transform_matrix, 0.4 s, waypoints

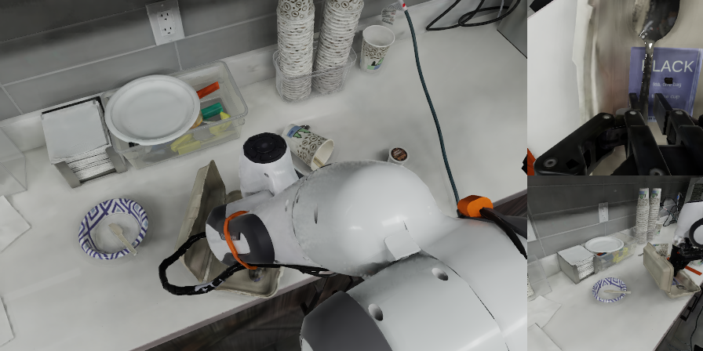R 405 -94 29, 0 0 -100, 70 71 0, 20. Camera 99 131 907, 42 -31 -85, -58 -81 0
matrix: -0.712 0.702 -0.003 0.405 0.702 0.712 -0.004 -0.094 -0.001 -0.005 -1.000 0.029; gripper: 0.020

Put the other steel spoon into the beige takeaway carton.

matrix: -0.692 0.722 -0.002 0.406 0.722 0.692 0.006 -0.106 0.005 0.003 -1.000 0.092; gripper: 0.032
